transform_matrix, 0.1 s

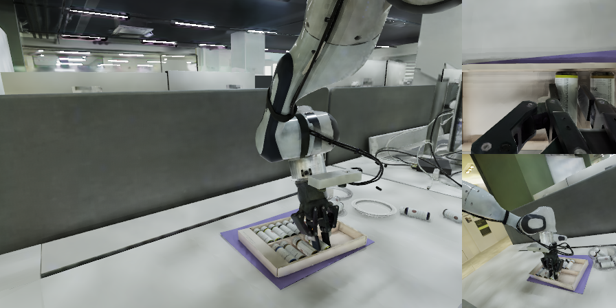R 518 -27 23, -34 6 -94, 18 98 0, 23. Camera 145 492 404, 81 -54 -23, -56 -83 -2
matrix: -0.923 0.175 -0.343 0.518 0.164 0.985 0.063 -0.027 0.348 0.002 -0.937 0.023; gripper: 0.023

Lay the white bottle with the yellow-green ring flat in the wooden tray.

matrix: -0.920 0.177 -0.351 0.515 0.164 0.984 0.066 -0.025 0.357 0.004 -0.934 0.024; gripper: 0.001
